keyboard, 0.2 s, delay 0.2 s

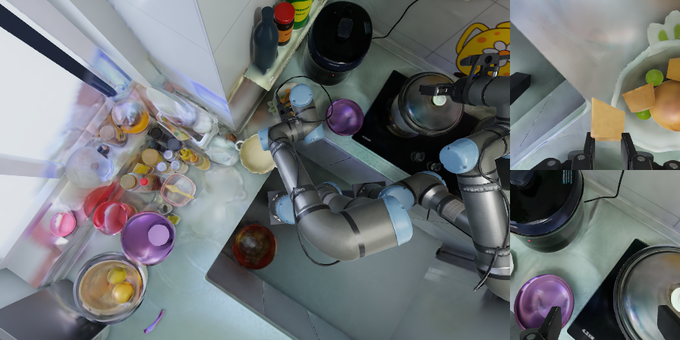R 597 774 353, -4 88 47, 100 0 9, 88. L 209 1070 358, 16 98 12, -31 -6 95, 27. Camera 1202, 0 100 10, 100 0 0

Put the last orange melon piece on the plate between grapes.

L> d18 f4 w39 i2 l3 x1
